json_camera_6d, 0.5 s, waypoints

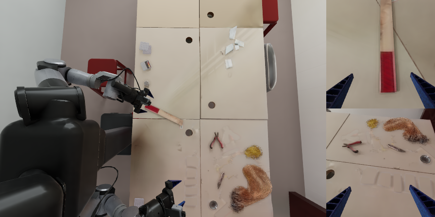R 98 437 643, 80 -8 59, 16 98 -9, 103. L -92 -27 836, 60 32 73, -42 91 -4, 103. Camera 914, 0 -8 -100
{"right": {"position": [0.098, 0.437, 0.643], "rotation": [0.577, -0.167, -0.800, 0.162, 0.983, -0.088], "gripper": 0.103}, "left": {"position": [-0.092, -0.027, 0.836], "rotation": [0.677, 0.281, -0.681, -0.420, 0.906, -0.044], "gripper": 0.103}}

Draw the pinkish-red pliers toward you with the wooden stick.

{"right": {"position": [0.098, 0.437, 0.643], "rotation": [0.577, -0.167, -0.800, 0.162, 0.983, -0.088], "gripper": 0.103}, "left": {"position": [-0.121, -0.025, 0.844], "rotation": [0.684, 0.285, -0.672, -0.426, 0.903, -0.050], "gripper": 0.103}}
